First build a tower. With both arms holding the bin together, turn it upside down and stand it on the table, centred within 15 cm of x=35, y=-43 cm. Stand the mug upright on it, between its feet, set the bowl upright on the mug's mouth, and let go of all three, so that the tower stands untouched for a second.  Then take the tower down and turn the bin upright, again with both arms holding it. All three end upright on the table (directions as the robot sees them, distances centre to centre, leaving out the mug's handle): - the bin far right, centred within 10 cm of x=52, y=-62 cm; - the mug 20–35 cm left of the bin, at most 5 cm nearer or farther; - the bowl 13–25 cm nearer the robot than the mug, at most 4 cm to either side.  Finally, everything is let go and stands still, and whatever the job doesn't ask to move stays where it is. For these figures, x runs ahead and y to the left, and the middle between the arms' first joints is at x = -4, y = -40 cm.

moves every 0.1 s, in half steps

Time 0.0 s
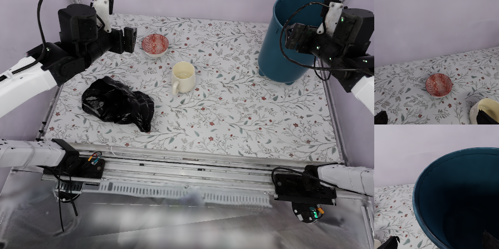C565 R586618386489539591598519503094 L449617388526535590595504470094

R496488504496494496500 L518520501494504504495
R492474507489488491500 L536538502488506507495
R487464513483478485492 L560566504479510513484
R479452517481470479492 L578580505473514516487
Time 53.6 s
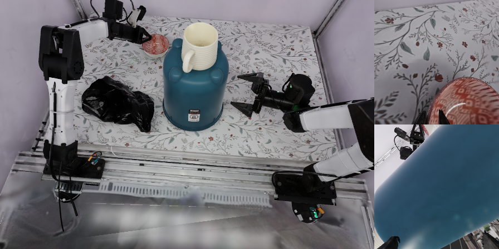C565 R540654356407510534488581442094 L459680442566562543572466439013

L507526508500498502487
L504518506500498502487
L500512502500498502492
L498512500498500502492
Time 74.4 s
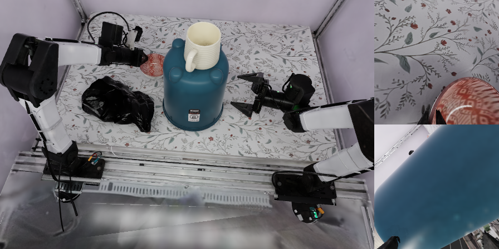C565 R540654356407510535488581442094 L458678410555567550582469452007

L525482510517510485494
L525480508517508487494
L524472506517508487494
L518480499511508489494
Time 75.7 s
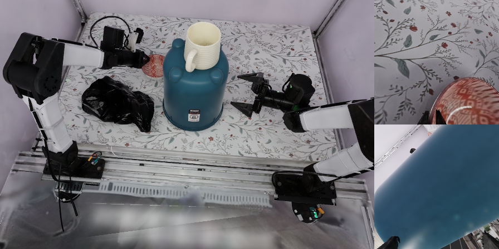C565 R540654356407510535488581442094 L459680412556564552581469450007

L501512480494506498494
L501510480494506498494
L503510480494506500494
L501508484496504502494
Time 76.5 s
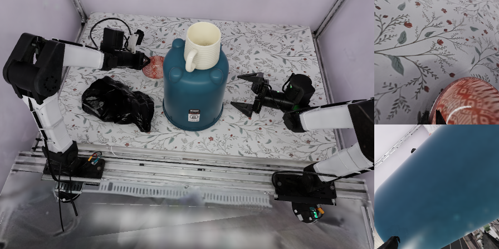C565 R540654356407510535488581442094 L460681410559563550579466449007

L494506494
L498488498498500502532
L500472502500500500532
L502468506502498500526
L507452520510498495500
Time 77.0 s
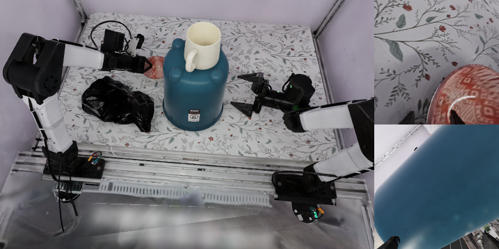C565 R540654356407510535488581442094 L459684407557568545580466450038

L510446525514498493500
L510446525514498493500
L510444527516498493500
L510444527516498493500
L504426528518498493500
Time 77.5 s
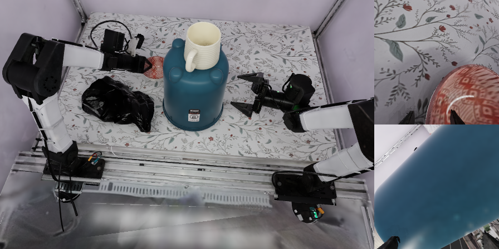C565 R540654356407510535488581442094 L459684407557568545580466450038

L496412526519496491500
L487408521517496491500
L485418513514498493500
L478434505508498495500
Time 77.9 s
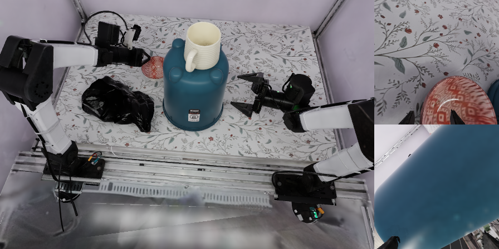C565 R540654356407510535488581442094 L458672408558564550580467449038

L476442502504500496500
L476428494
L477408489
L500376476508508499500
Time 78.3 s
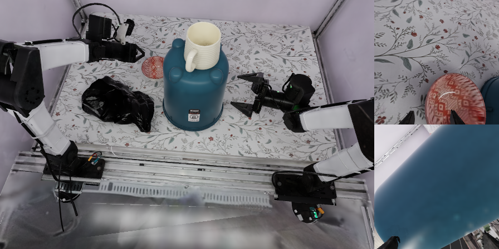C565 R540654356407510535488581442094 L454664406558564551580467450038

L526354464510514503500
L551344451513520509500
L566350438511524513500
L570364429511522517500
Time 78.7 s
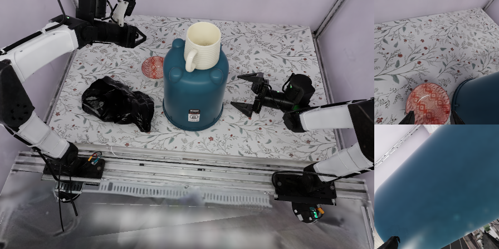C565 R540654356407510535488581442094 L462637400562560550575474439038

L564376430509520521500
L560382432511518521500
L562378434515518521500
L564380432517516521500
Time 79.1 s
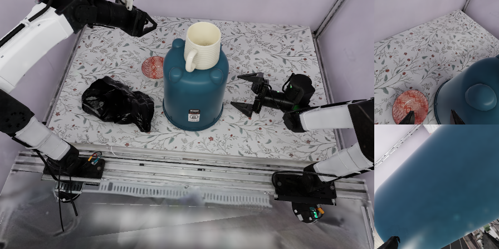C565 R540654356407510535488581442094 L474613388564559548568485428038

L568386433519516521500
L576404435520516523494
L580424439520516525494
L591466444516516529494
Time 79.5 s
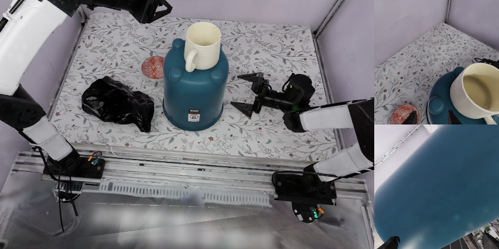C565 R540654356407510535488581442094 L486592376568555548559498419033

L597498452514514533500
L577550481504506534500
L553584511496498532500
L518584525494492526500
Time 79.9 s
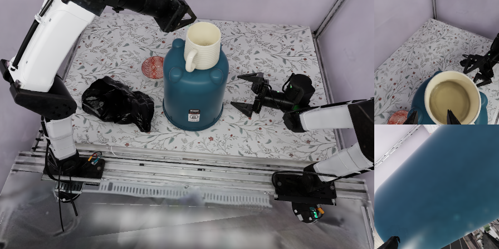C565 R540654356407510535488581442094 L501592368565562544550509414031

L504550530497492516500
L506526524501494508500
L507516522502494504500
L509514521502494502500
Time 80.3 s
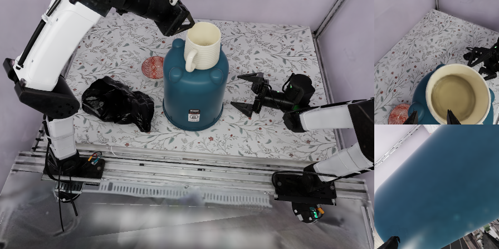C565 R540654356407510535488581442094 L500596368562565544550510414031

L509512521
L511512519
L511510517
L509504513
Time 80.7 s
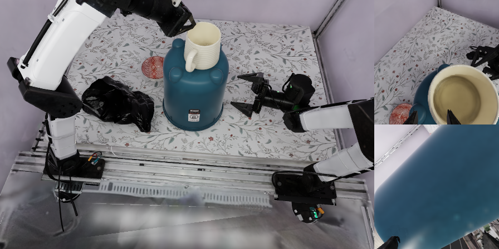C565 R540654356407510535488581442094 L501598370560567545551511415031

L505496508
L500492504
L498494502
L498496500
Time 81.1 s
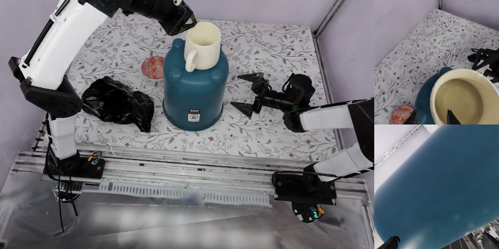C565 R540654356407510535488581442094 L502597371560565546552511415031

hold
L498498496
L498498496
L500498496
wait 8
L510516505
L521532515498502502500
L527544520
L532540524498502502500
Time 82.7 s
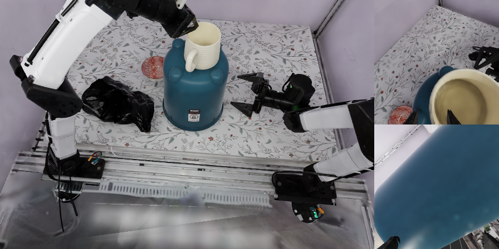C565 R540654356407510535488581442094 L503601372559567545552511415031

L534538524
L529534522
L525526518500502500491
L519520513500502500491
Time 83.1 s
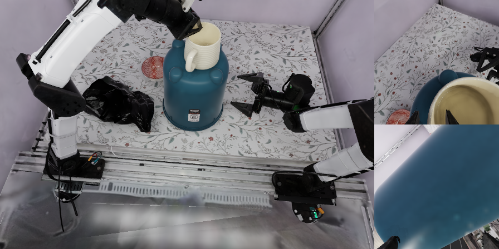C565 R540654356407510535488581442094 L506605374559567545552511415028

L515520511500502500486
L515520509500502502491
L513522509498502502494
L508522505
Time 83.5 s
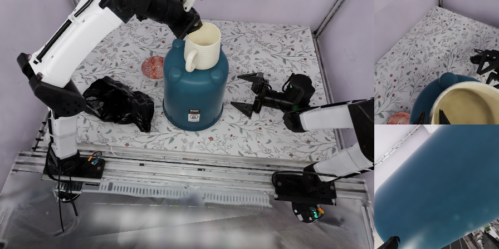C565 R540654356407510535488581442094 L507604375560566545552511415014

L508522505
L506522506
L504520504498500504486
L502518502498500504486
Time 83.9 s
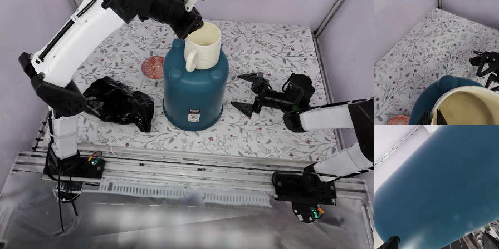C565 R540654356407510535488581442094 L508605375561566545552510415009

L498518500496500506492
L498518500496500506493
L496518500496500506493
L496470504506498494493
L498422506515498479493
L494376504524498466493
L494334500533500454493
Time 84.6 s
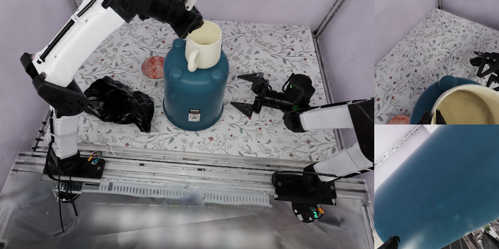C565 R540654356407510535488581442094 L508604376561565545552511415008

L492336499533500456493
L494340498531500456493
L494352496529500460493
L490346493531500458493
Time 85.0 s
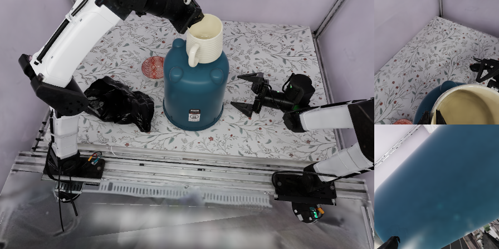C565 R540654356407510535488581442094 L508599376563561547552511416008

L490356495529500460493
L485340491531500456493
L483344489529500458493
L483346489529500458493
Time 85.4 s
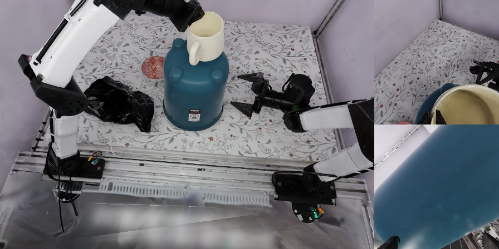C565 R540654356407510535488581442094 L508597376565559549553512416008

L483350489529500460493
L463352488528498462493
L463352488528498462493
L465354488528498462493
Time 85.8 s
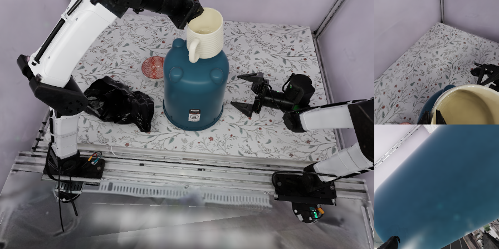C565 R540654356407510535488581442094 L507595377565557550553512416008

L469356484528500462493
L475360480526500462493
L459350481528500462493
L461348482528500462493
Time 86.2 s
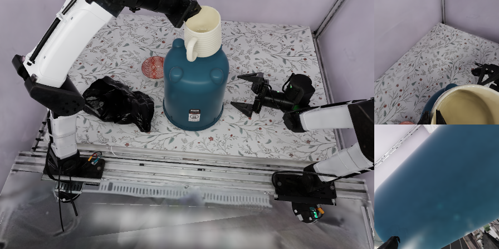C565 R540654356407510535488581442094 L506594377565557550554512417008

L463354482528500462493
L445370488524498468493
L427388493520496475493
L424398495519496479493
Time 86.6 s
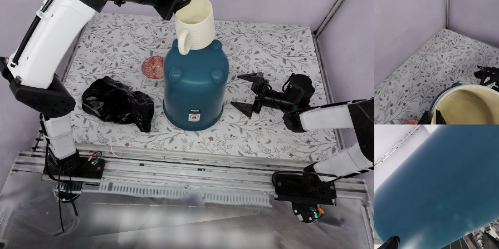C565 R540654356407510535488581442094 L500588377566553553556512418008

L414408504517496483493
L414418506515496485493
L416432505511498489493
L415442514509496491493
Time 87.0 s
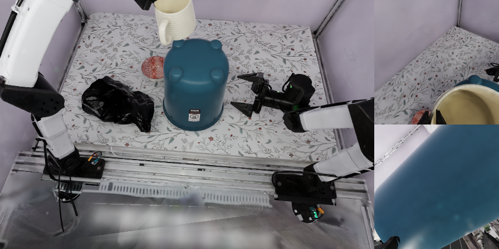C565 R540654356407510535488581442094 L485585383561554558562514423008

L417446517509498491493
L421444519511498489493
L428444527515500489493
L438450530515500489493
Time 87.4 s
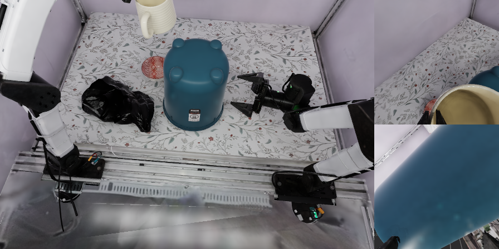C565 R540654356407510535488581442094 L472588392554558561567513427008

L446456534515502491493
L460468539515502491493
L473480546513504491493
L484494557512504493493
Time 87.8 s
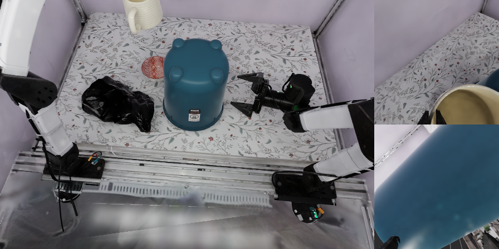C565 R540654356407510535488581442094 L463591398550560562570514430008

L499478542515506489493
L507484552517506489493
L512490555517506489493
L510496567517504489493
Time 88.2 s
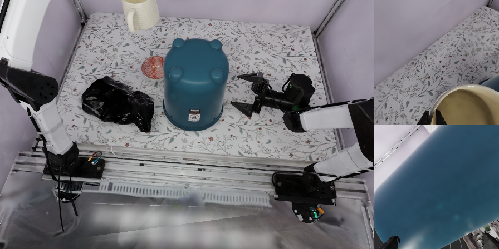C565 R540654356407510535488581442094 L460598406548563561570514430008

L510486559517504489493
L512492561517504489493
L516494561517504489493
L516500569519504487493
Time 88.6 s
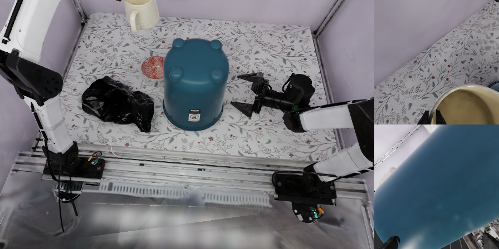C565 R540654356407510535488581442094 L459605413546564561572514432008

L516486555519504487494
L516492559519504487493
L518492563519504487493
L518496569521504487493
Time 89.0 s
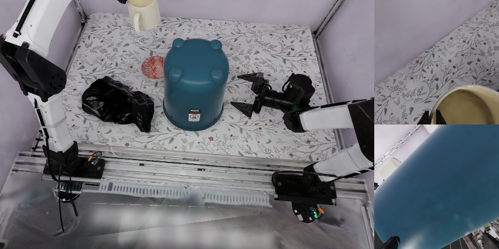C565 R540654356407510535488581442094 L459613422544565562573514433008

L519508577521504487493
L517516577519502487494
L519512575521502487493
L521506575521502487493
